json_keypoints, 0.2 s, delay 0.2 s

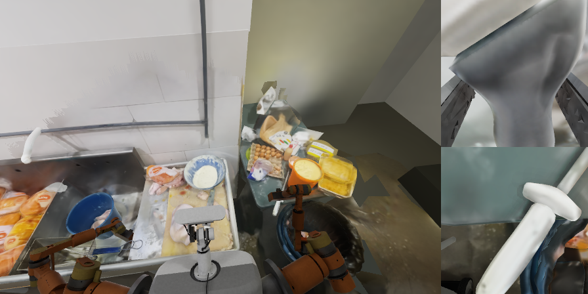R 423 -449 31, 27 1 -96, 0 -100 0, 84. L 340 600 -206, -15 8 -98, -47 -88 0, 42. Camera -60 -57 1151, 66 -4 -75, -10 -99 -3
{"right": {"points": [390.5, -449.8, 146.5, 423.2, -397.2, 31.3, 423.7, -501.1, 30.9]}, "left": {"points": [358.2, 590.5, -88.1, 324.9, 573.0, -206.2, 354.4, 627.7, -206.3]}}

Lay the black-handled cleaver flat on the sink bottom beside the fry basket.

{"right": {"points": [388.6, -449.0, 145.5, 421.3, -396.4, 30.3, 421.8, -500.4, 29.8]}, "left": {"points": [362.6, 588.7, -99.9, 338.5, 590.0, -217.9, 347.9, 607.7, -217.9]}}
